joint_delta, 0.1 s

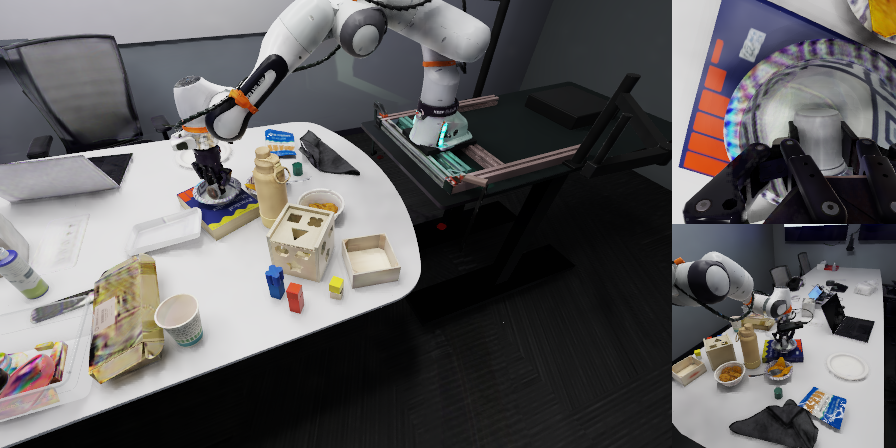R joints 4 65 -12 -66 15 132 -57, 754 -57 77, 1 0 -100, -70 71 -1, 37. Camera 710 888 732, -27 -68 -68, -93 36 0

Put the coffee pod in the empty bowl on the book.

R502495499491500501500463
